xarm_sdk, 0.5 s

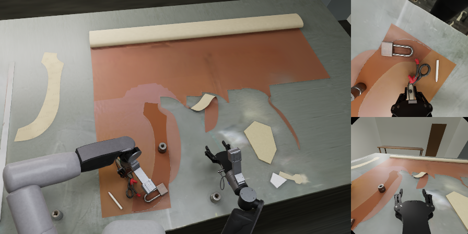R 464 -323 150, 93 26 -26, 27 -96 2, 70. L 398 48 40, 4 3 -100, -60 80 0, 23. Camera -4 -6 1191, 51 -13 -85, -7 -99 10
right.set_servo_cartesian([464.0, -323.4, 149.6, 175.1, -74.9, 20.5])
right.set_gripper_position(850)
left.set_servo_cartesian([398.3, 48.1, 40.2, 179.7, 2.7, -143.1])
left.set_gripper_position(278)

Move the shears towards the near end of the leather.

left.set_servo_cartesian([404.0, 81.3, 63.0, 179.6, 2.8, -145.7])
left.set_gripper_position(0)
